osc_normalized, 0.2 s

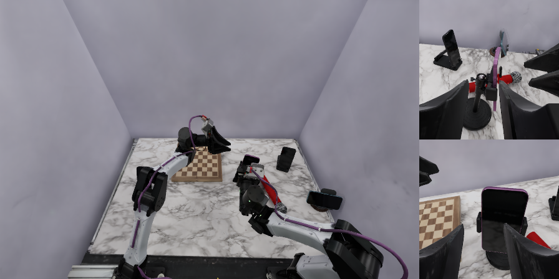R 353 -132 253, 99 -14 7, -13 -99 -8, 49. L 458 -61 287, -6 -99 14, -98 9 17, 38. Camera -87 21 884, 70 0 -71, 0 -100 -1

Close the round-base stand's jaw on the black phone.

[-0.003, -0.003, 0.012, 0.004, -0.002, 0.001, -0.11, -0.013, 0.038, 0.181, -0.031, -0.041, 0.116, 0.13]
